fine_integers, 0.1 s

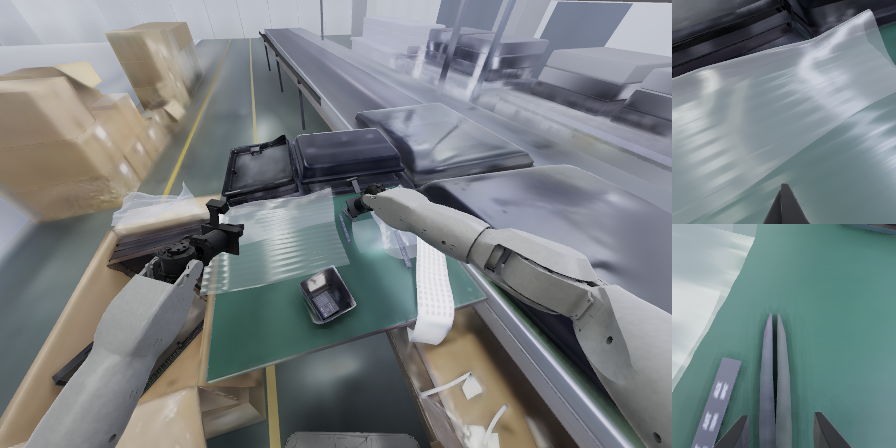R 832 2 50, 56 31 -77, 48 -88 0, 29. L 602 340 180, 88 -22 -43, -24 -97 -1, 0. Base. Camera 158 58 656, 70 1 -72, 1 -100 0
83173,162,4953,-27201,-6889,-9754,2950,60206,34002,18032,25312,-3165,16068,0,0,0,0

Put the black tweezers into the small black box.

83383,236,4562,-27202,-6987,-9769,3066,60206,34003,18032,25291,-3175,16092,0,-10,-3,1
